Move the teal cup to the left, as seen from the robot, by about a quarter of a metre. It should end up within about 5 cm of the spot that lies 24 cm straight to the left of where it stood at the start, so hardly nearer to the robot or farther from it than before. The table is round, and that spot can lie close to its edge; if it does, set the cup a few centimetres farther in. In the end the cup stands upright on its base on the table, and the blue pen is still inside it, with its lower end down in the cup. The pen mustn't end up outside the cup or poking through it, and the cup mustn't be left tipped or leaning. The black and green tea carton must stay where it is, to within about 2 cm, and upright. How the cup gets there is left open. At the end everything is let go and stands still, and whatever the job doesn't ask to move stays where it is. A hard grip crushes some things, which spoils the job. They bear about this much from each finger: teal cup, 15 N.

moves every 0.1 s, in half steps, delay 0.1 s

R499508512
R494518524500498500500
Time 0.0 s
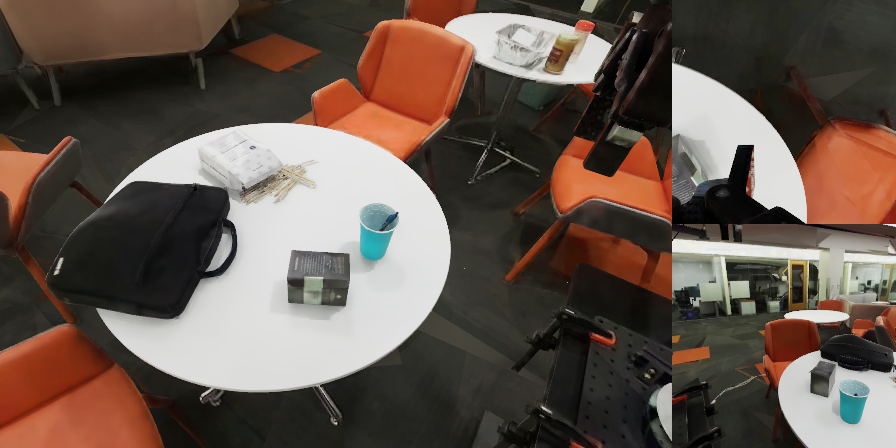C546 R553545319486597481458477412088e674483286

R489536547500494500500
R485550569500492500500
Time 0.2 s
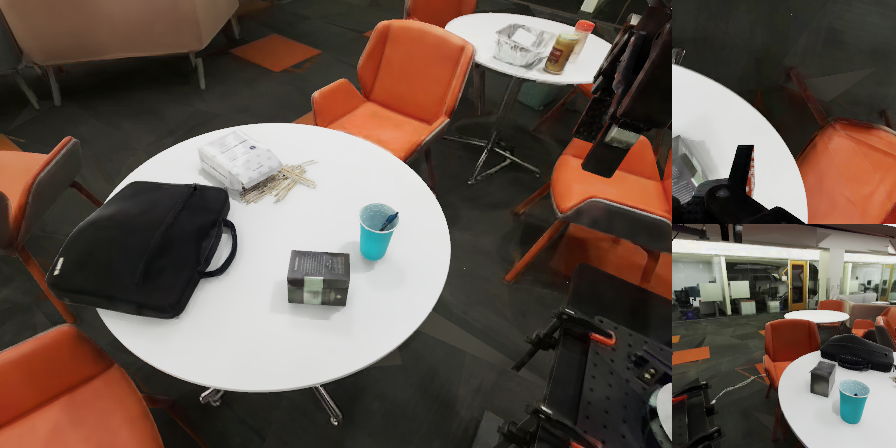C546 R552547320486597481459477412088e673483287

R483556578501490498500
R481560584501488498500
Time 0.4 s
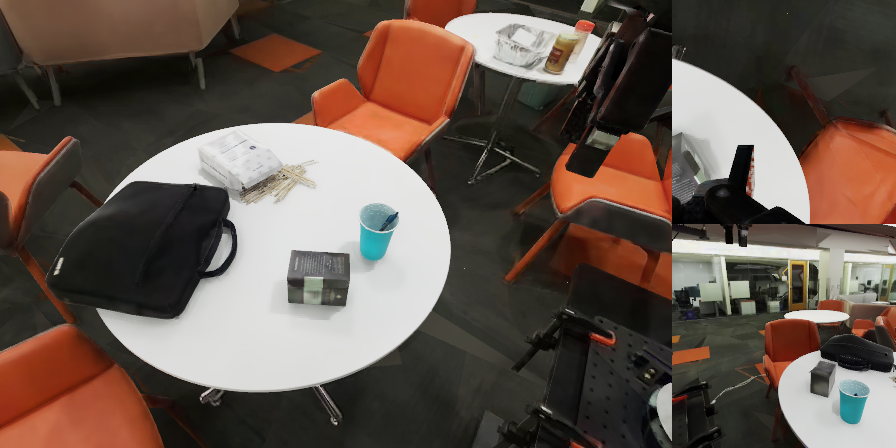C546 R552551325487597480460476412088e670482288

R478562587501488498500
R477562588501488498500
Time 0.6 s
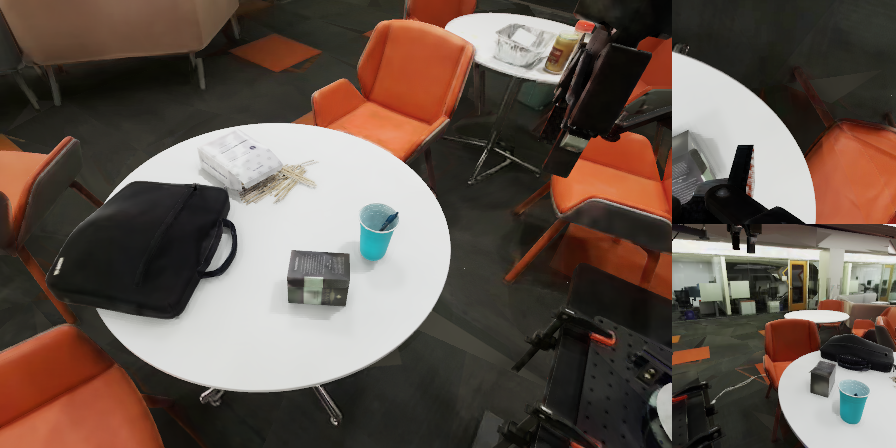C546 R550555330487597479462476411088e667480290

R481544567501490498500
R481542567503490500500
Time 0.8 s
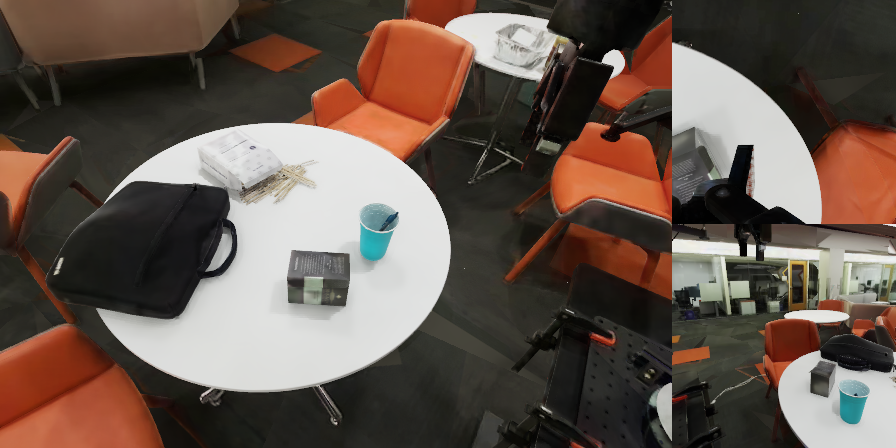C546 R550560335488597479464476410088e663479293

R479542573503488500500
R479546583503488500500
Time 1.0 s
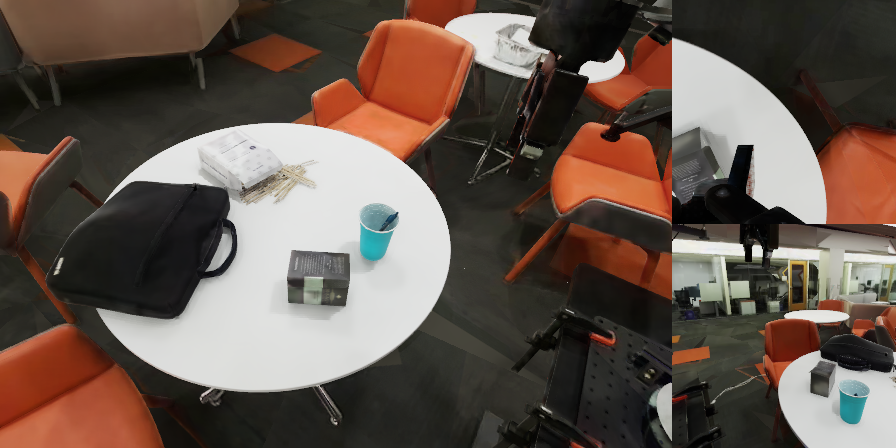C546 R549563339488597479465476409088e660478294

R483536568503490500500
R479540573502490497500
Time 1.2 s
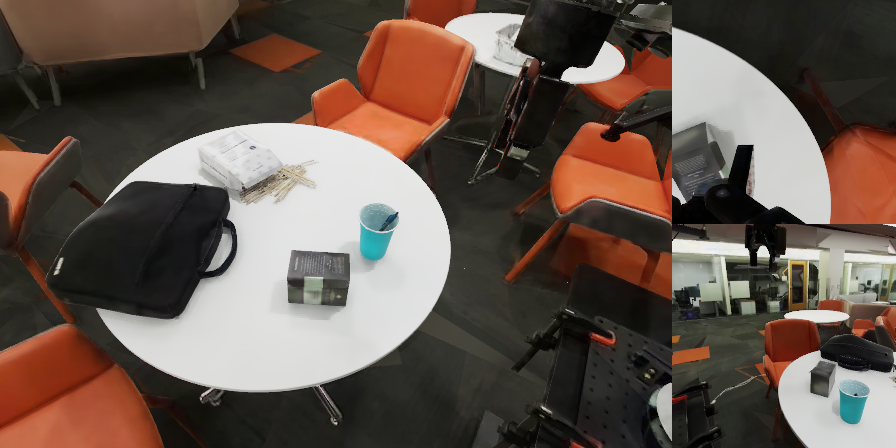C546 R548567344489597478467476409088e657477296

R477544576504488498500
R475550584504488498500
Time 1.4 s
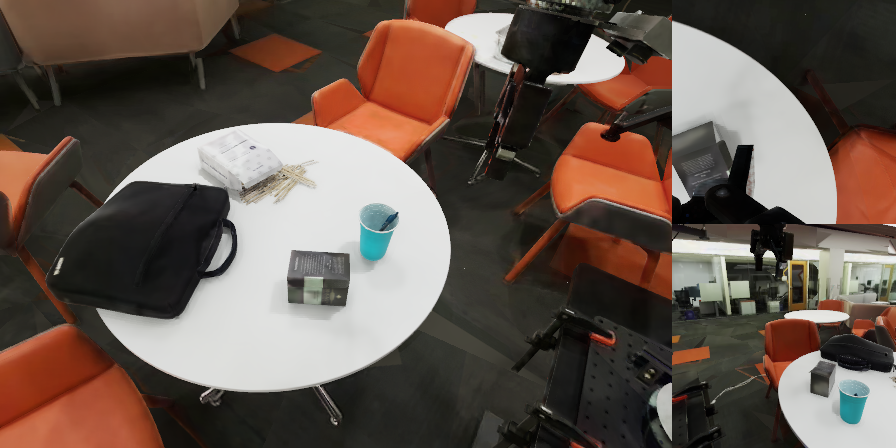C546 R547570347489597478469476408088e653477298

R481538571501490498500
R481542574501490498500
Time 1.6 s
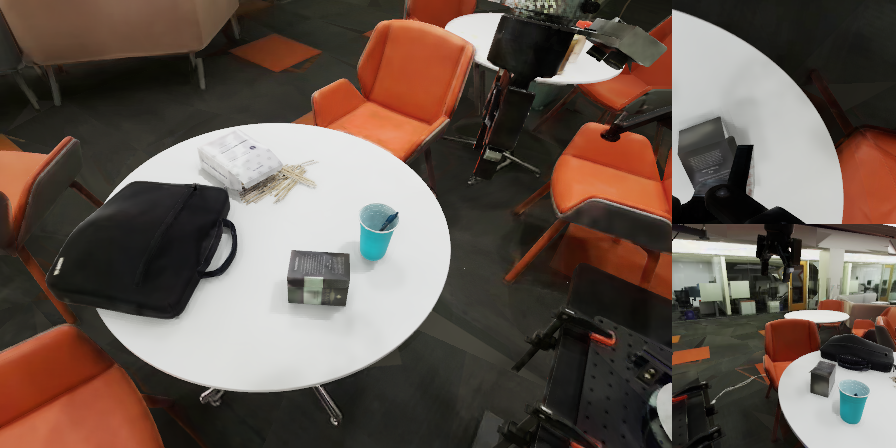C546 R546574352490597478471476407088e649476301

R479544577501488498500
R475552584503488500500
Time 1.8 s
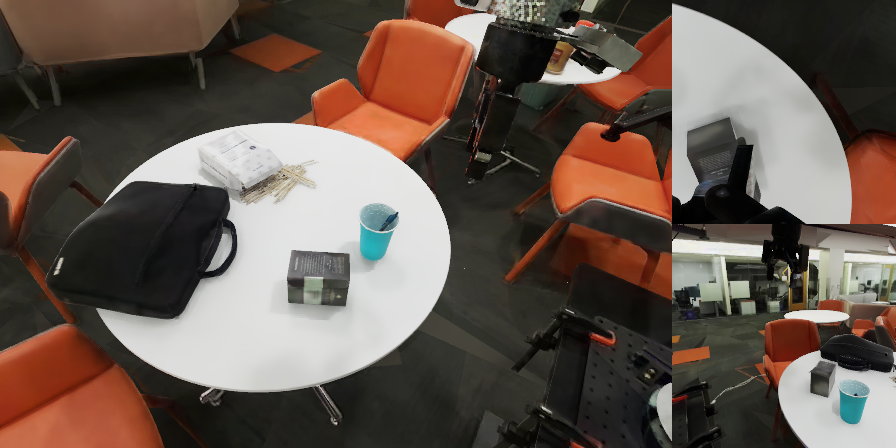C546 R545577356491597478472477407088e645476303

R477540566500490500500
R475544569500490500500
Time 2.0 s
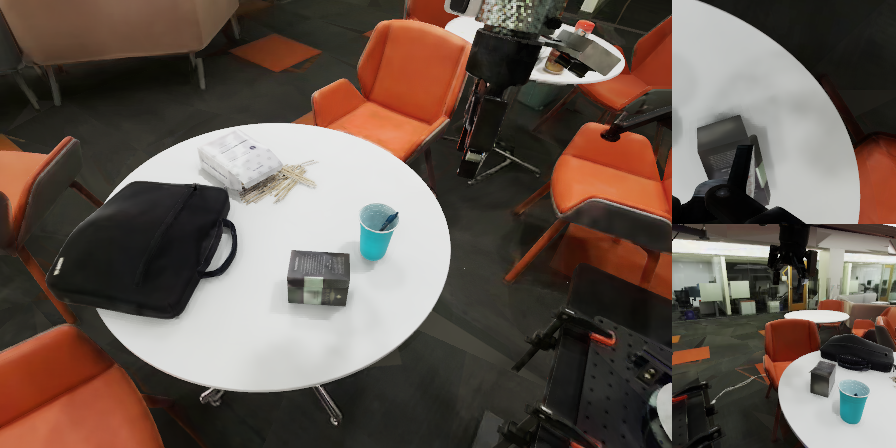C546 R545581361492597479474478406088e640476305

R472546572500490500500
R469552580499488502500
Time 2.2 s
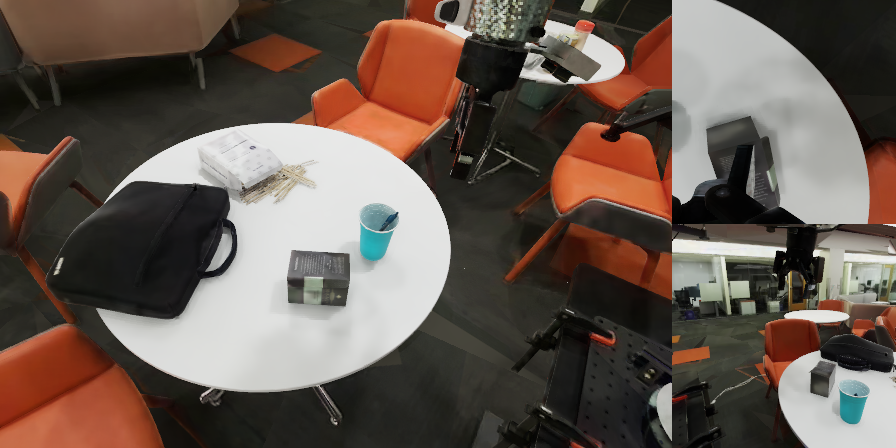C546 R544584365494598479476478405088e636477308

R474540563499492502500
R473546568499490502500
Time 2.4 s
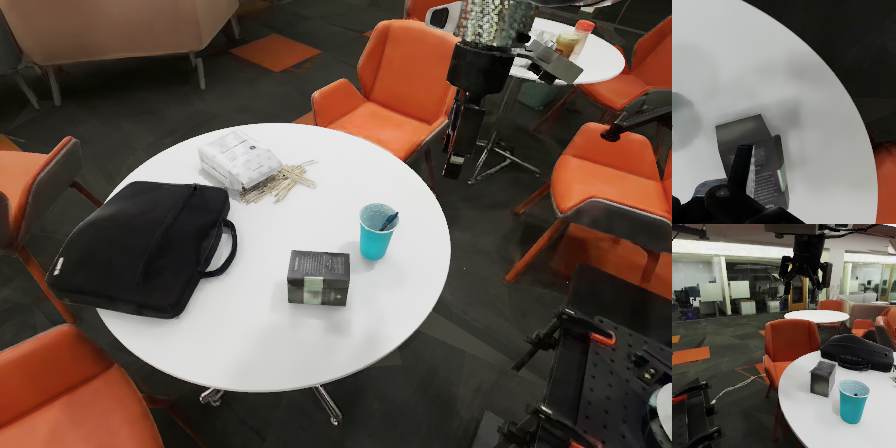C546 R543588370494598479478478405088e631478310

R472548572499490502500
R469554580499488502500
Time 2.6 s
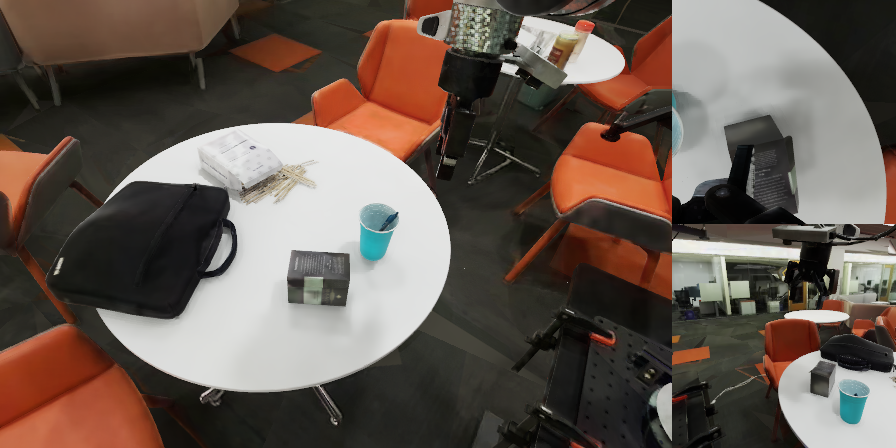C546 R542591373495598479480478404088e627479312

R474542566499492502500
R472548569499490502500
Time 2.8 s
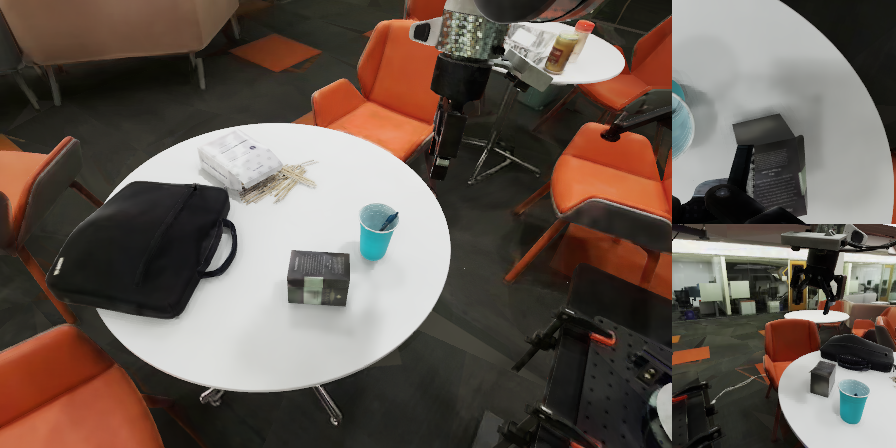C546 R542595378496598478482478404088e623480315

R471550571500490503500
R469556580499488504500
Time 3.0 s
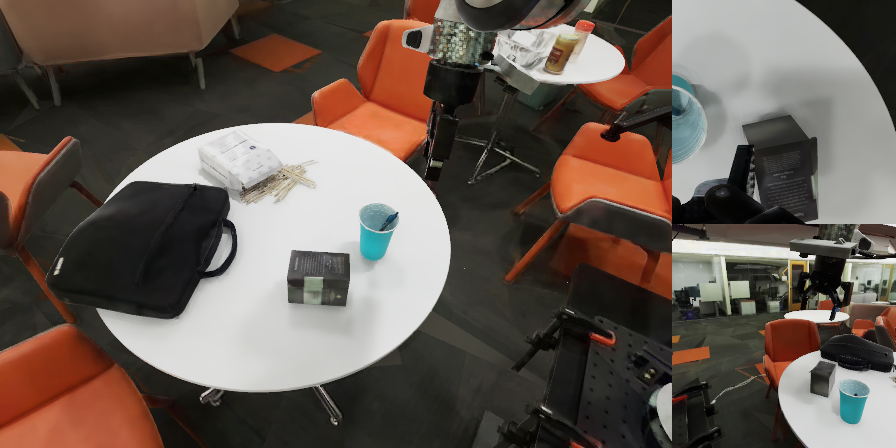C546 R541598381497598478484478404088e618482318

R474544566500492503500
R475548569499490502500
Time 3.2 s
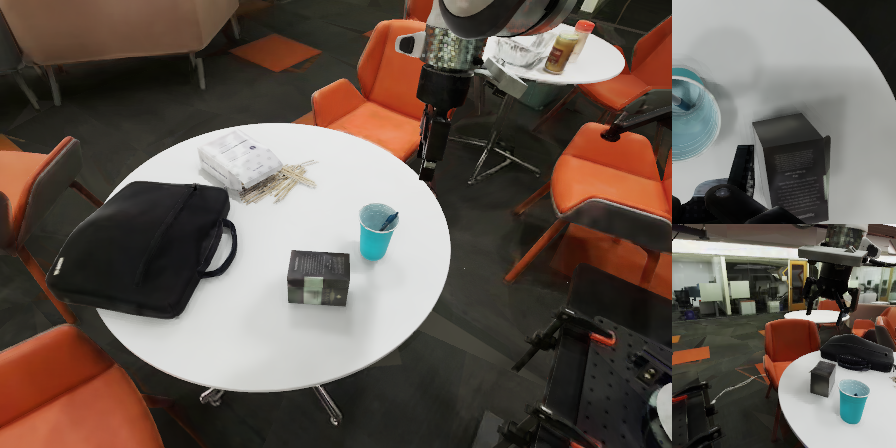C546 R540602386497598478486478403088e614484320

R472552572500490503500
R469558580500488503500
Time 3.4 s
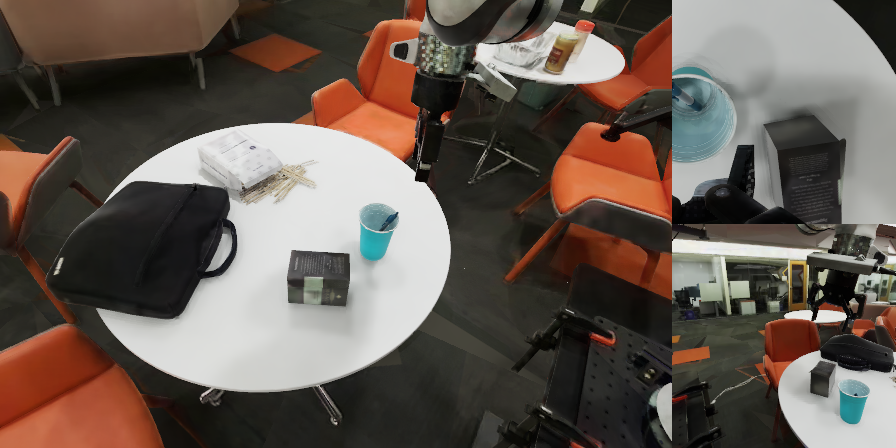C546 R539606390498598478488478403088e610486323

R473546565500490503500
R472550569499490502500
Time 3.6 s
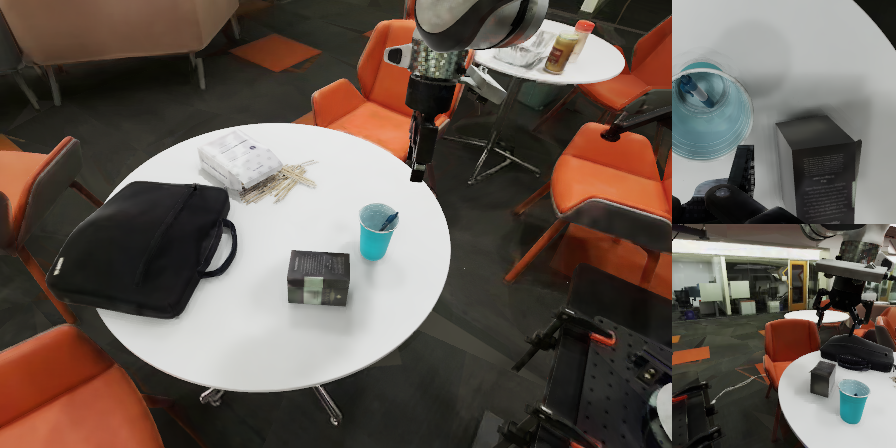C546 R538610394499598478490478403088e607489326

R471554571498490503500
R467560578498488503500
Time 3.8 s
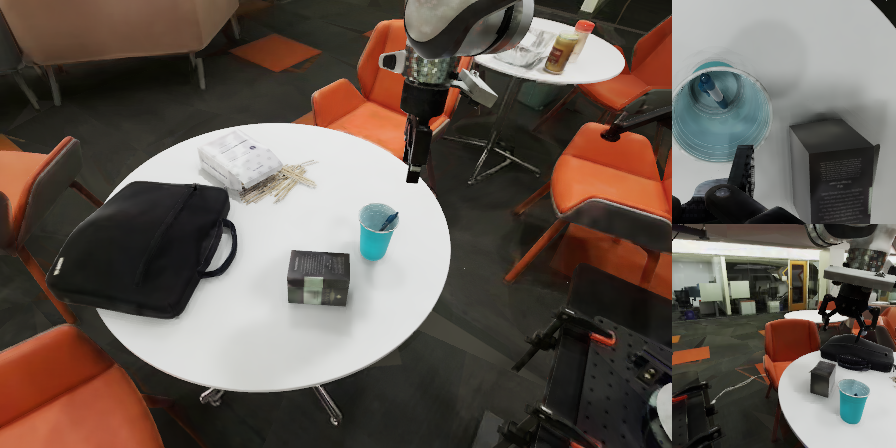C546 R537613398499598479492479403088e603492329

R471546561498490503500
R471550561498490503500
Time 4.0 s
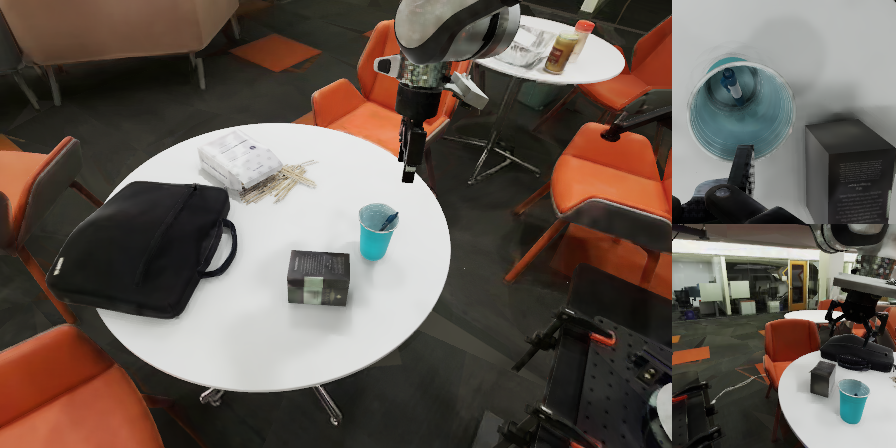C546 R537618403500598479494479402088e600496332

R470552562498490503500
R467554566498488503500
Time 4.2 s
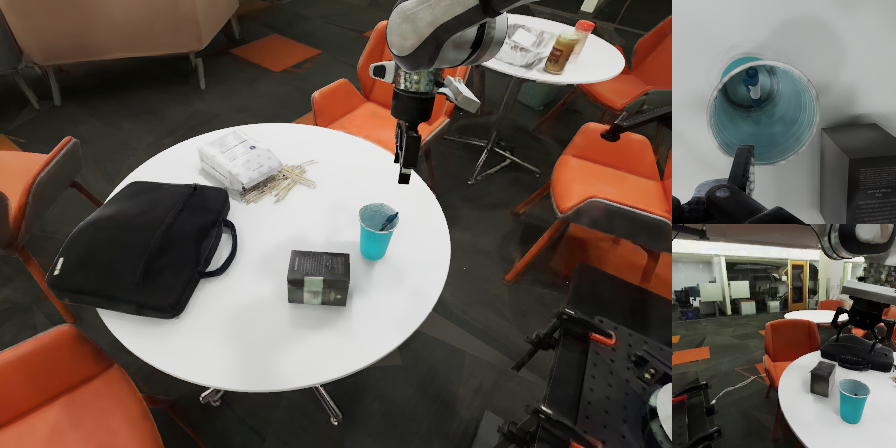C546 R536621407501598479496479402088e598500335

R472544556495490504500
R472542549495492504500
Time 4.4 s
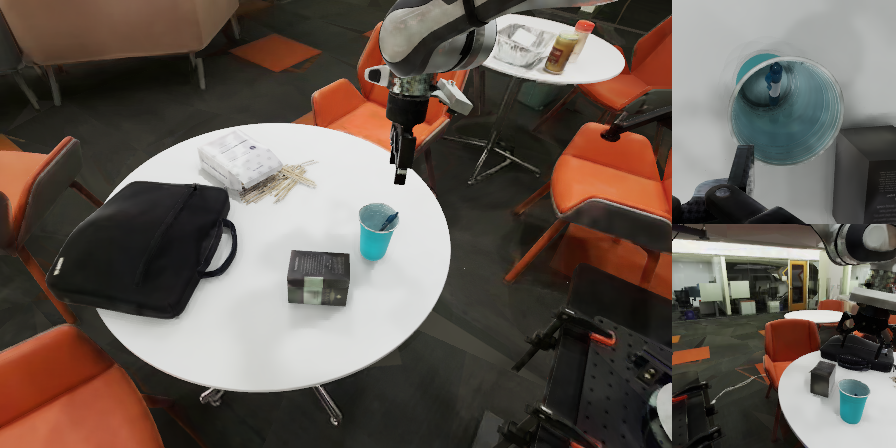C546 R535625411501598480498480402088e595503338

R474536543495496504500
R475530539495496504500
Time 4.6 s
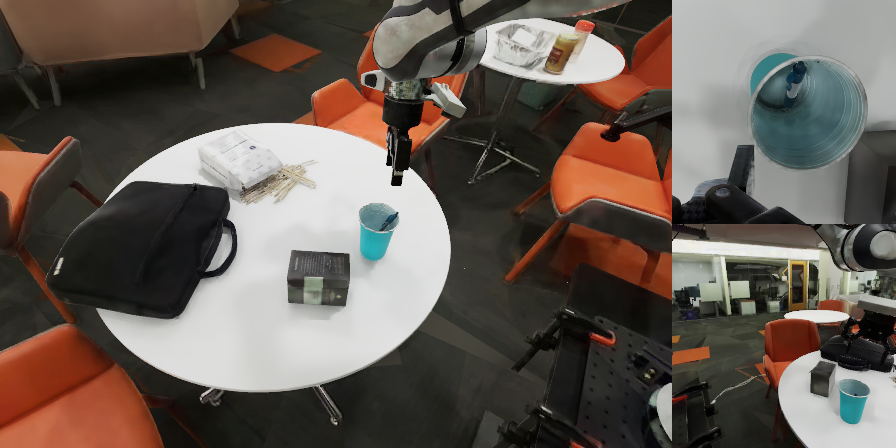C546 R534629414502598479499479402088e594507340

R476526534495498504500
R478520528496498505500
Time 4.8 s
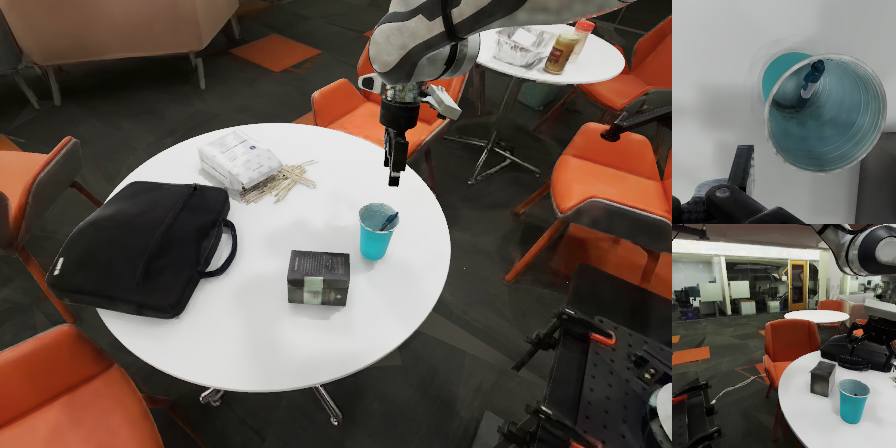C546 R534631416502598479499479402088e592510342

R479516524496498505500
R481512521496498505500
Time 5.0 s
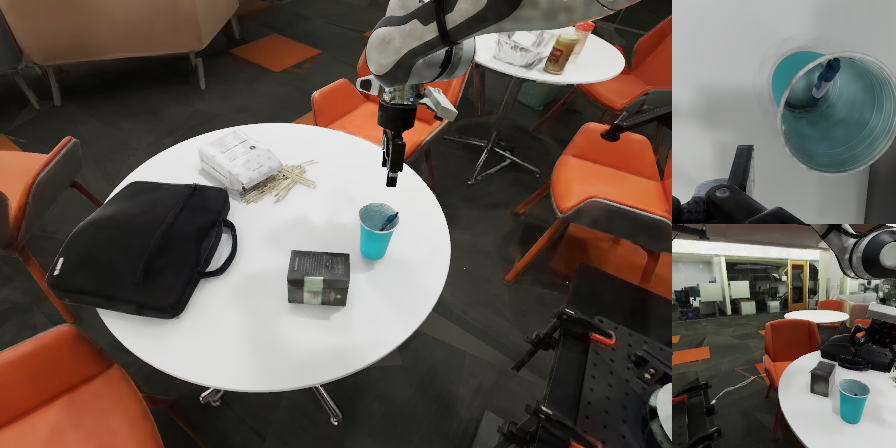C546 R533633418502598479499480402088e592512343

R481510518496498505500
R481510518495498504500
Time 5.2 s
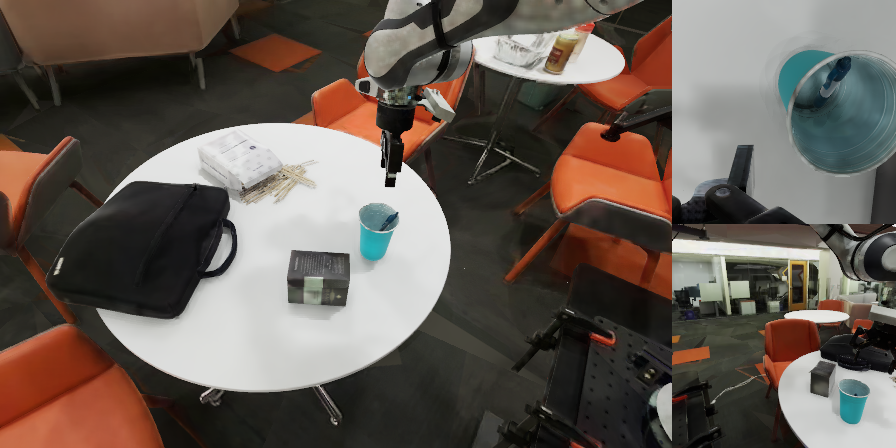C546 R533634419502598480499480402088e591513344

R482510517494498505500
R483506515494498505500
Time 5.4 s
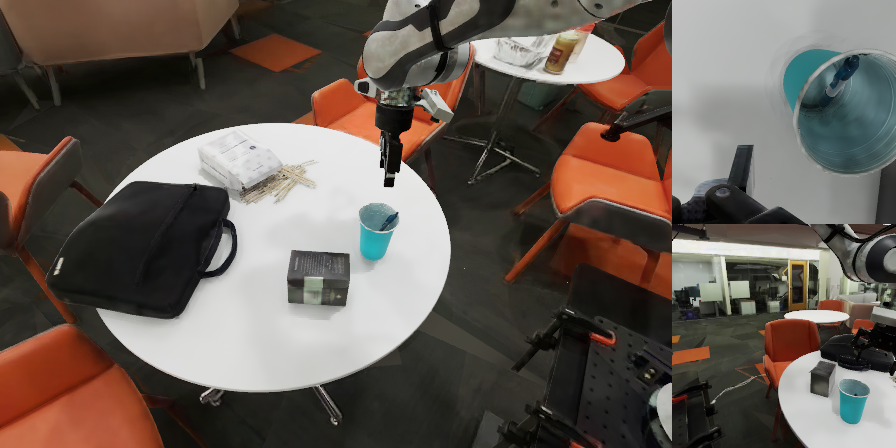C546 R532634420502598480499480402088e591514345

R484504511495498506500
R487500507496498505500
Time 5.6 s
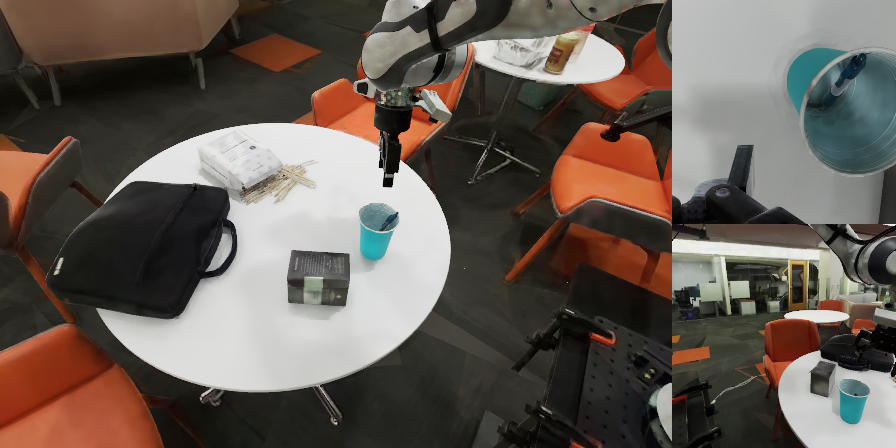C546 R532635421502598479499479402088e591515346

R488496503496498505500
R486496502496498505500
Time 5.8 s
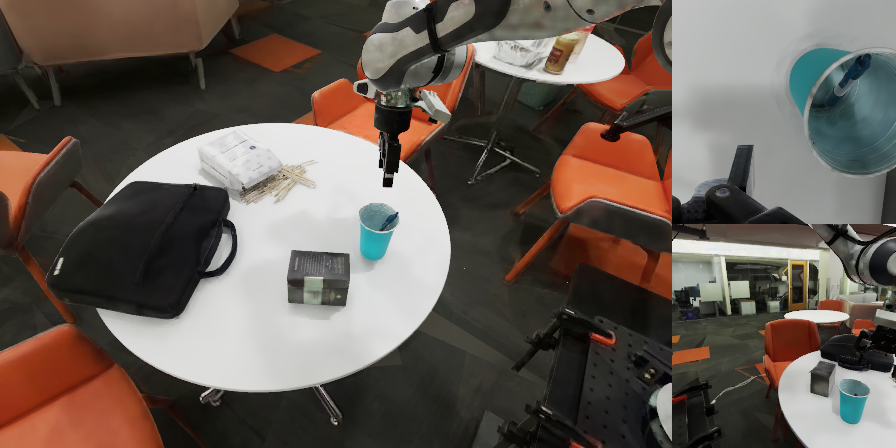C546 R532636421502598479499479402088e590516346

R488496503496498505500
R490496503
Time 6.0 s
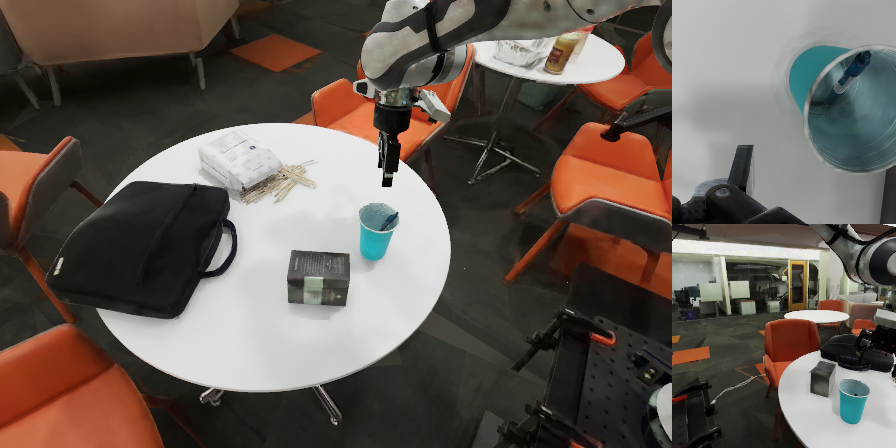C546 R531635421501598479499479402088e591516346

R495498504
hold
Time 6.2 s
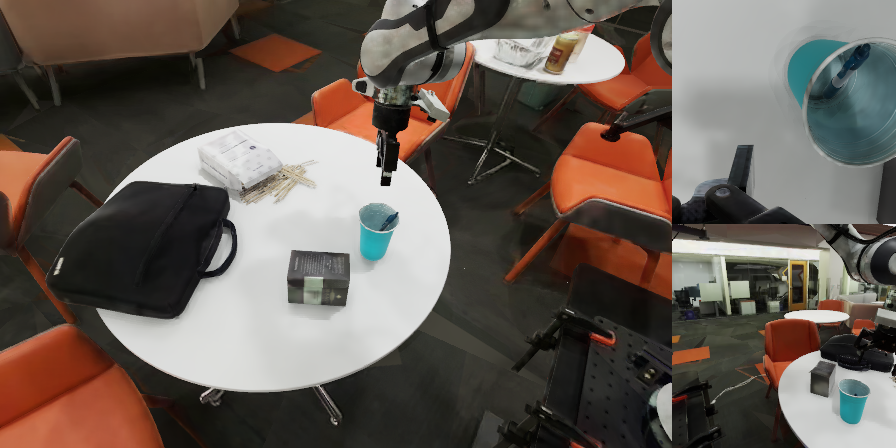C546 R531635422500598478500478402088e591516347

hold
hold
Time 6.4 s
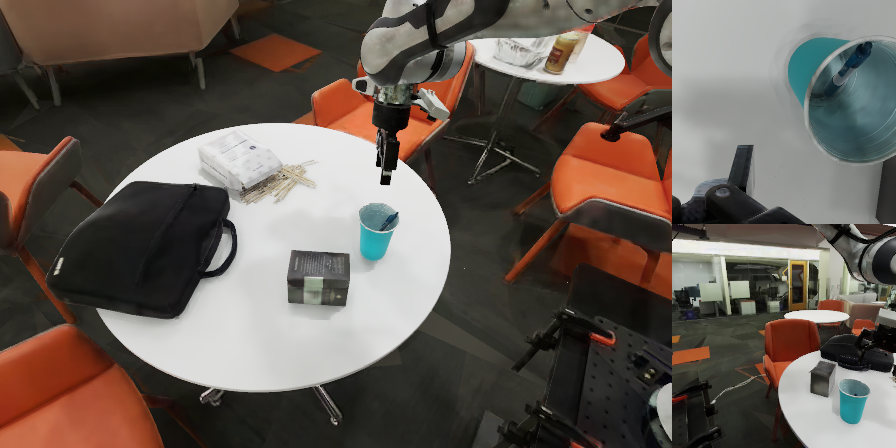C546 R531635422500597478500478403088e591517347

hold
hold
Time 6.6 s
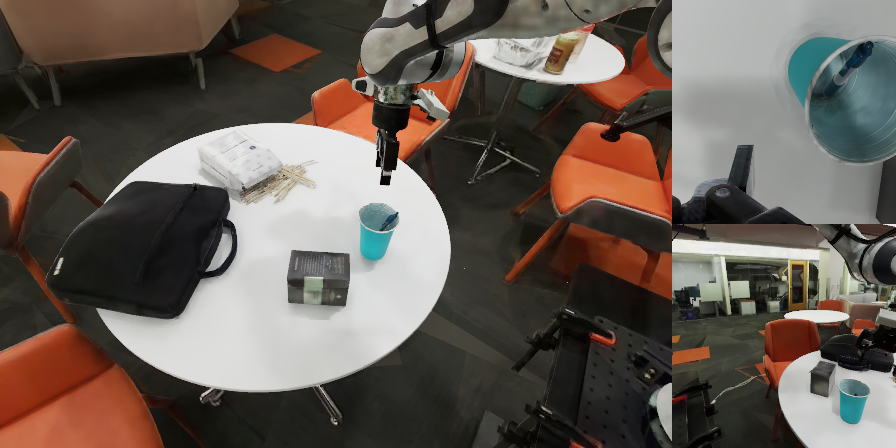C546 R530635422500597477500477403088e591517347

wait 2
R500510503500500500460
R501520506500500500460
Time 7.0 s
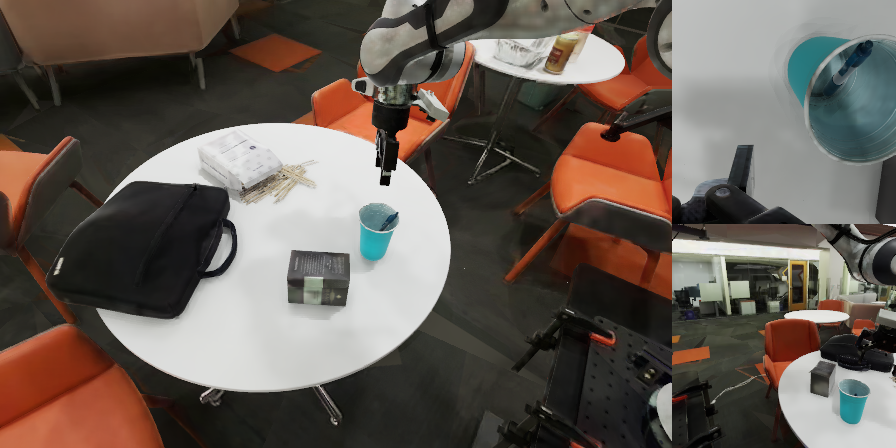C546 R530635422500597477500477403086e591517347

R501542506500502500460
R500560507500502500460
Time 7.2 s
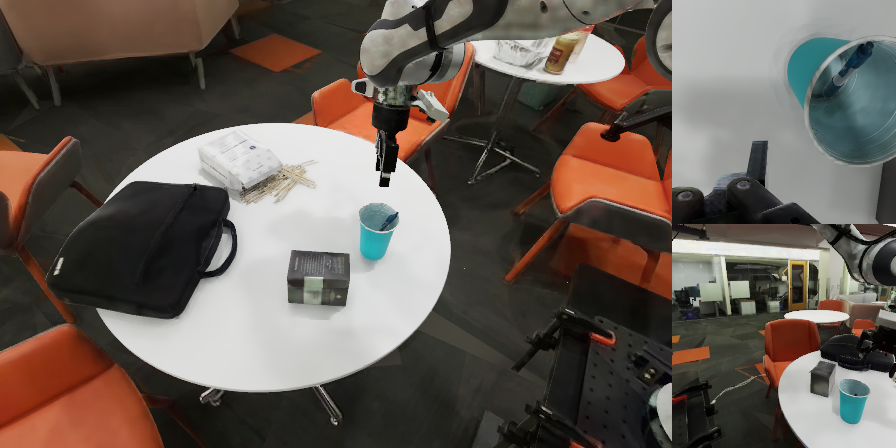C546 R531637422500597477500477403065e590518348

R498574503502502501464
R496580502502500501474
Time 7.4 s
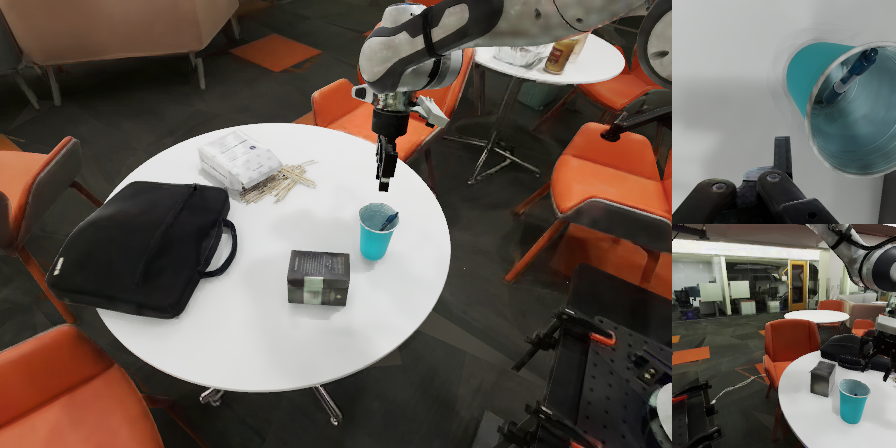C546 R531641421501597476499476403045e590520349

R496576499504500501485
R493566500504500501495
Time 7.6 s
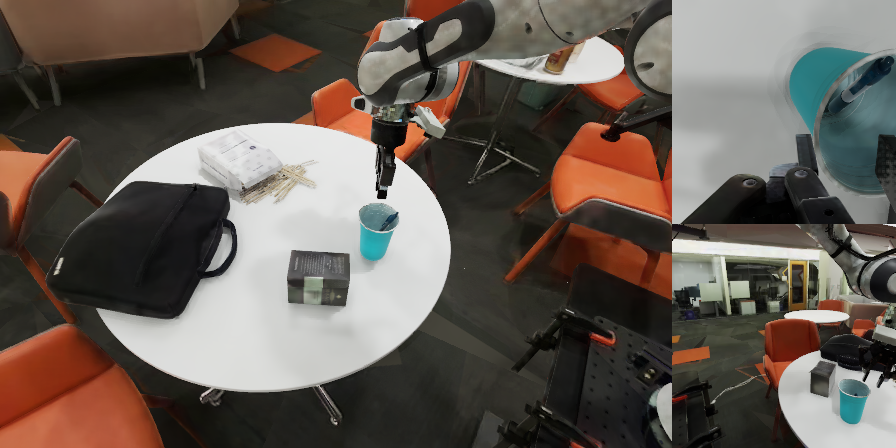C546 R531647420501597475499475403029e589523349

R492552501
R492532504
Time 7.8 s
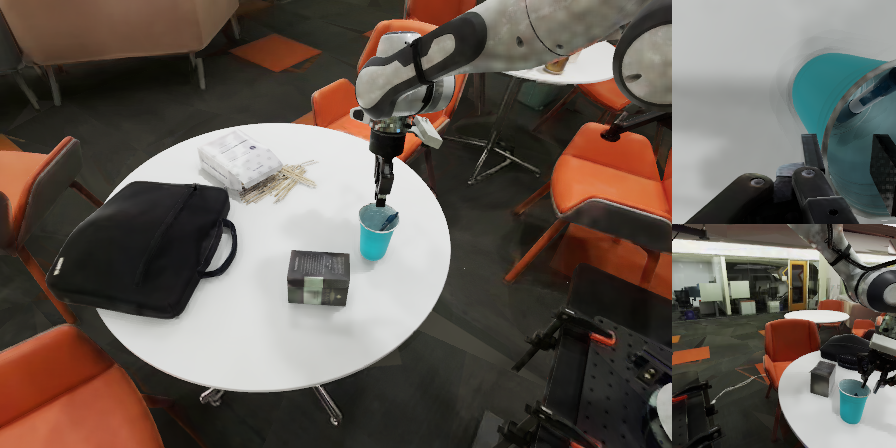C546 R531652419501597475499476403030e588525350

R494526505
R495522506
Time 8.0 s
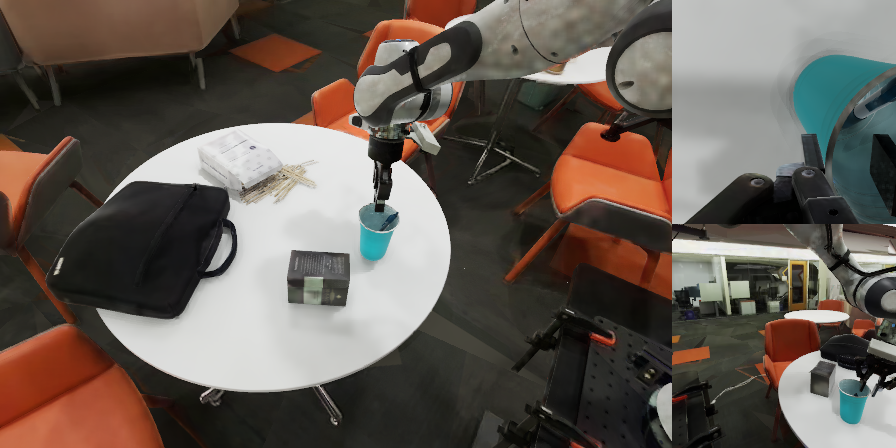C546 R531654419502597476499476403030e587526350

R495522506
R496524505
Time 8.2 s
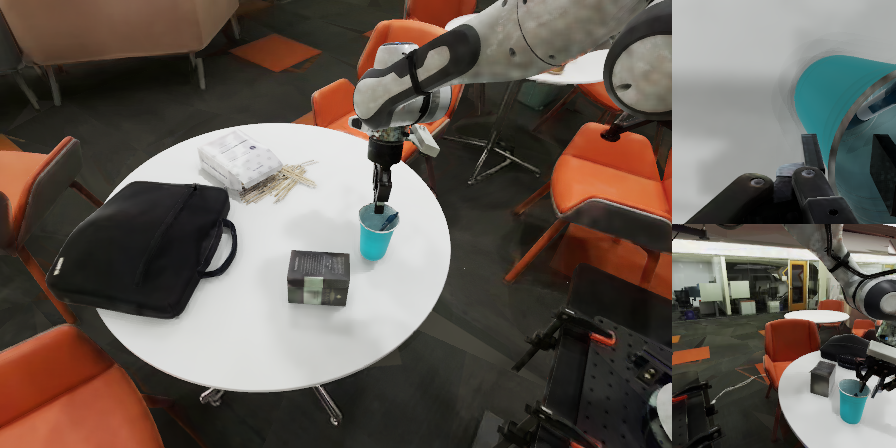C546 R531655419501597476499476403030e587527350

R495524504
R495524504
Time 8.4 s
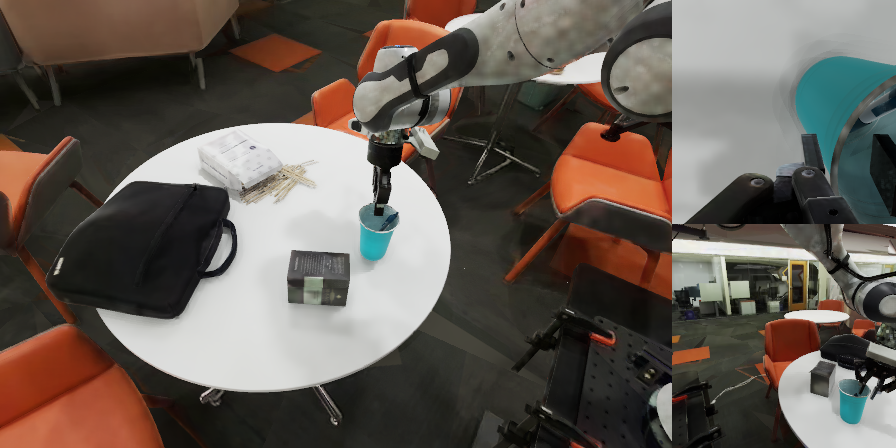C546 R531656418501597476499476403030e587527351

R495522504
R495516506
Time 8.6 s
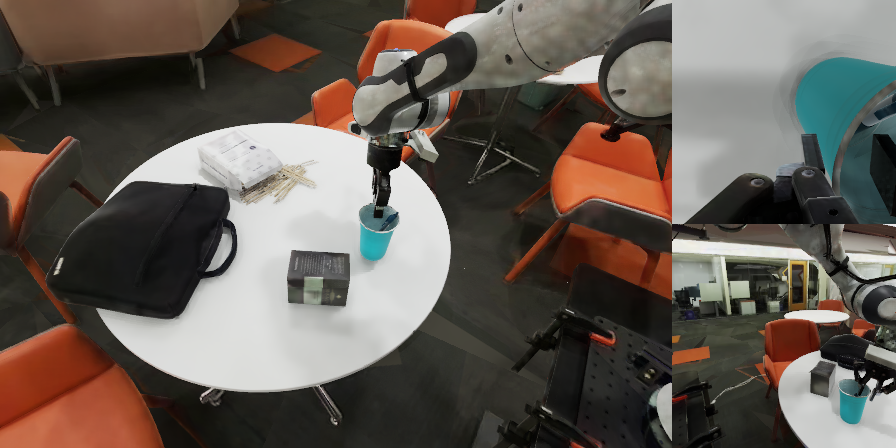C546 R531658418501597476499476403030e587528351

R497512508
R495506509
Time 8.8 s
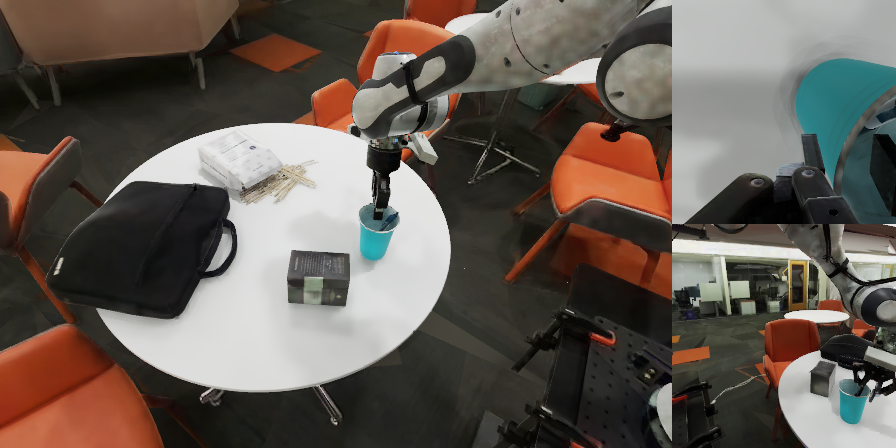C546 R531659418502597476499476403030e586529351

R495504509
R495504509
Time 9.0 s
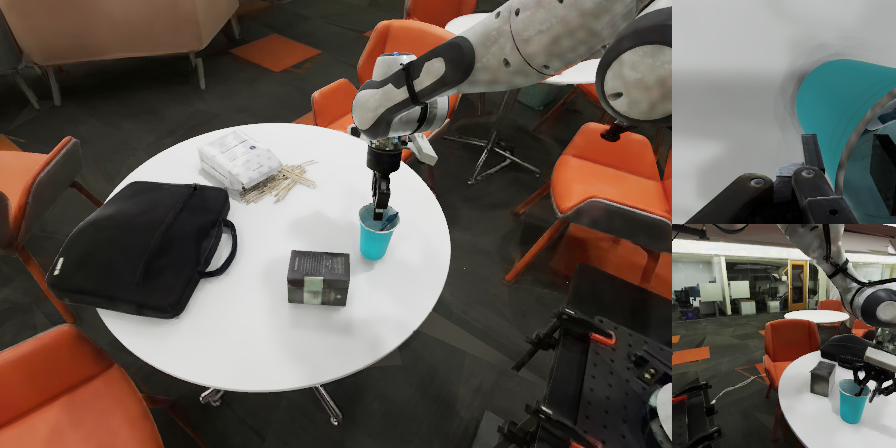C546 R531659418502597476499476403030e586529351

R495504509
R498504506
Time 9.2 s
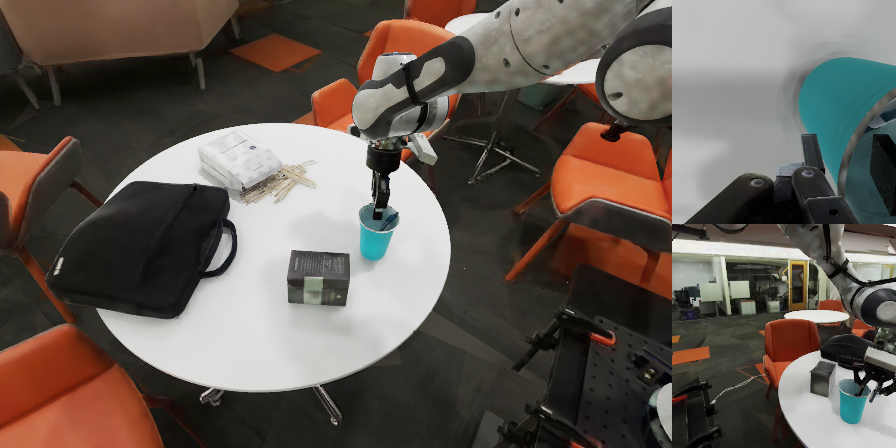C546 R531659419501597477499477403030e586529351

R500504503
hold
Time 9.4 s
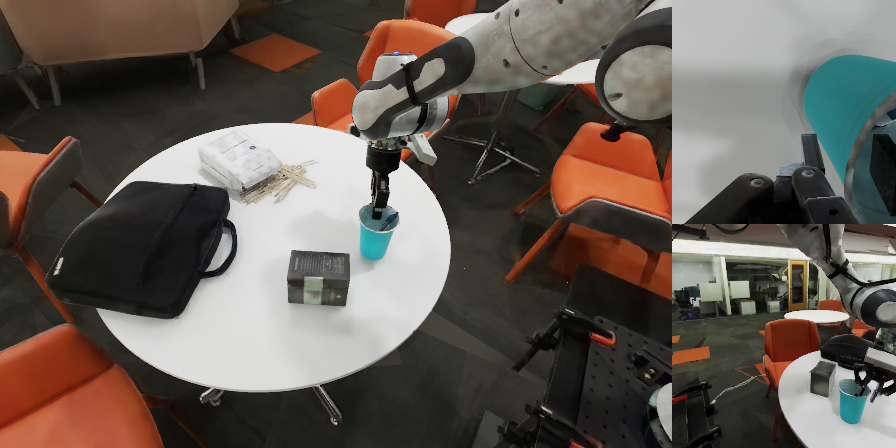C546 R530659419500597477499477403030e586529351

hold
hold
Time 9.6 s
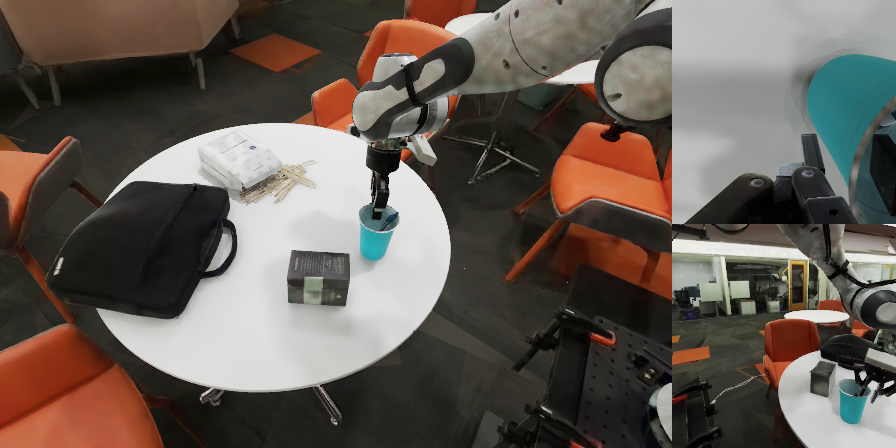C546 R530659419500597478499478403030e586529351

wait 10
R498496499
hold
hold
hold
R500496500500500500478
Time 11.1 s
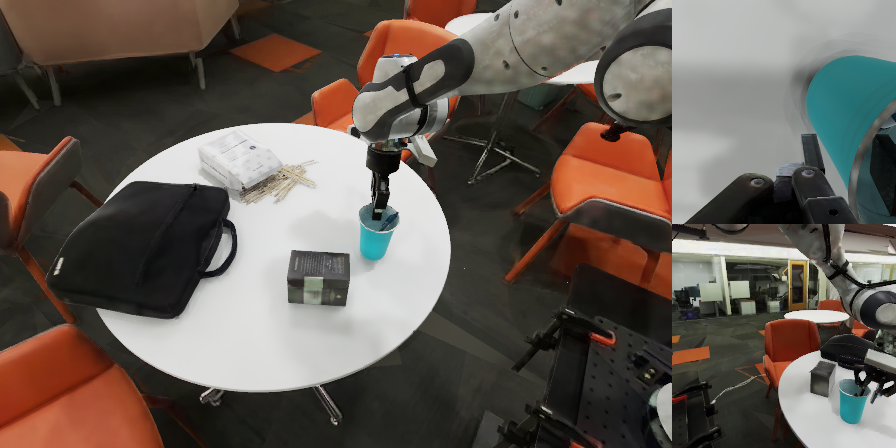C546 R530660419500597477499477403030e586529351

R500496500500500500478
R501496498500500500480
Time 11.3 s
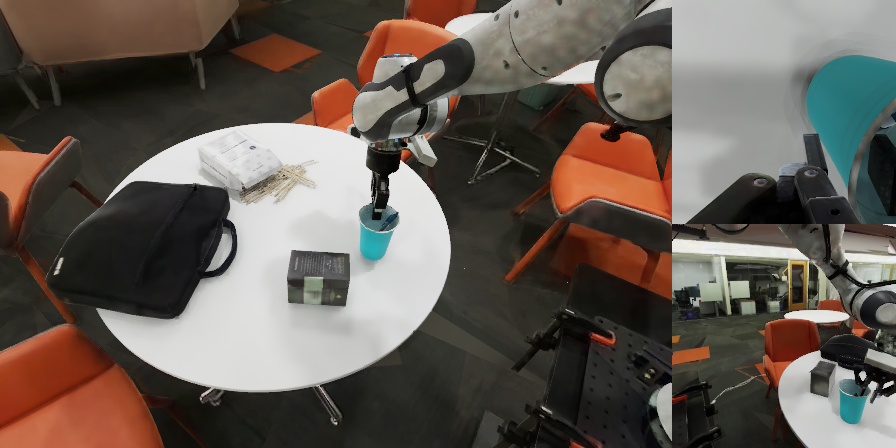C546 R530659419500597478499478403018e586529351

R501498498500500500491
hold
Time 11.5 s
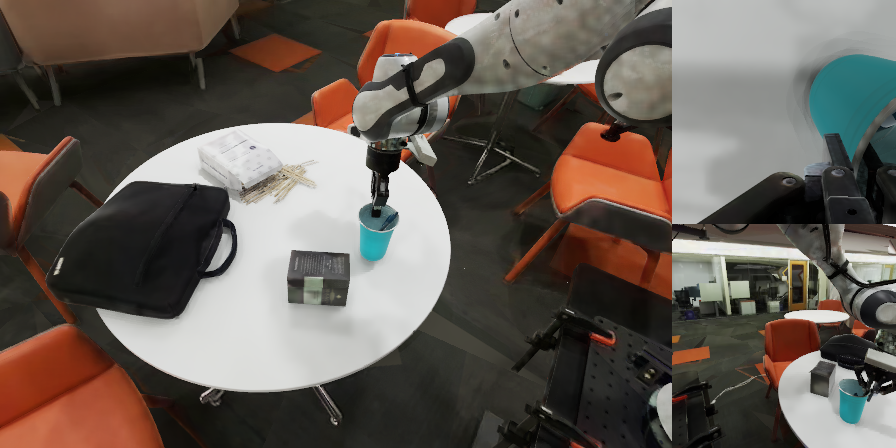C546 R530659419500597478499478403008e586529351

hold
hold
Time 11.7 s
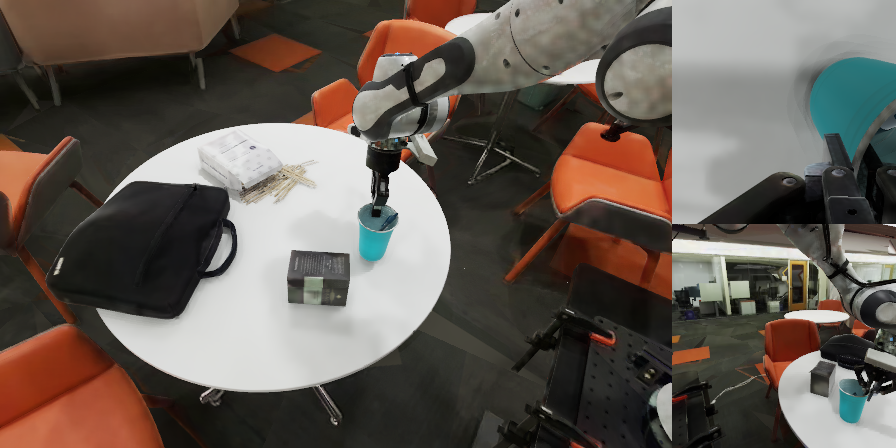C546 R530659419500597478499478403009e587529351

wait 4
R502500494500502500500
R504500488500506500500
R512500469500512500500
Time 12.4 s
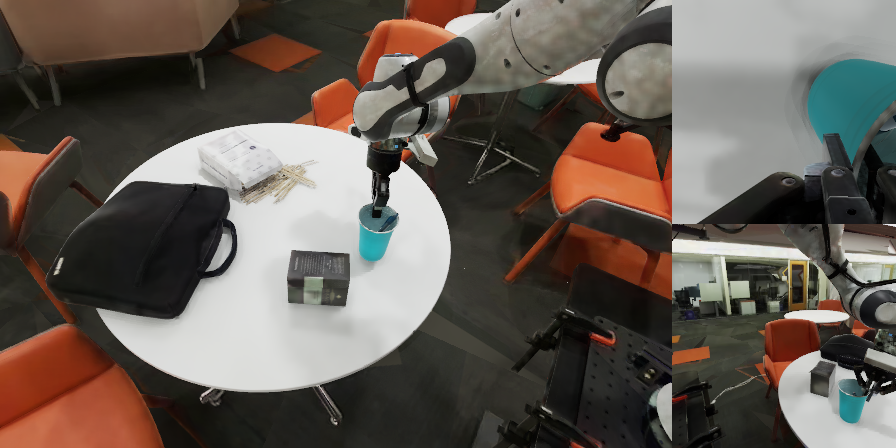C546 R531659418500597477499477403009e587528351

R519500452500518500500
R528498428501526498500
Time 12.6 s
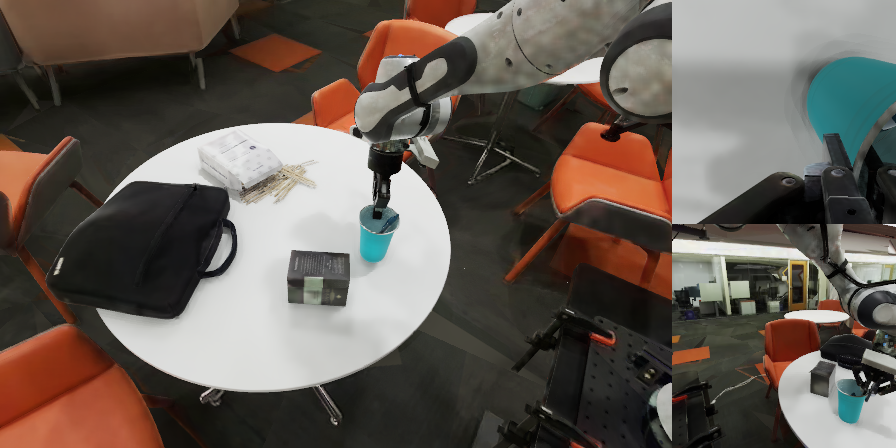C546 R531660416498597477497477403009e587526350

R532496413500532497500
R536494401500536497500
